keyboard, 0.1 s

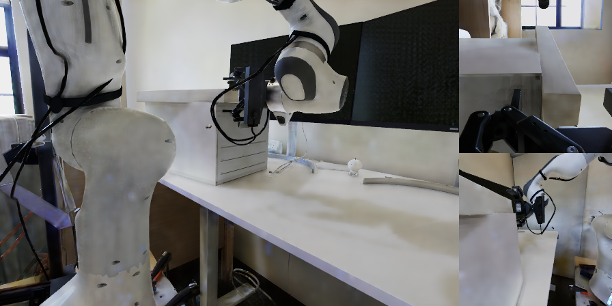R -16 -35 782, -77 -1 64, 1 -100 0, 88. Camera 248, 0 18 98, 100 -2 0

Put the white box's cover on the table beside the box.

> a1
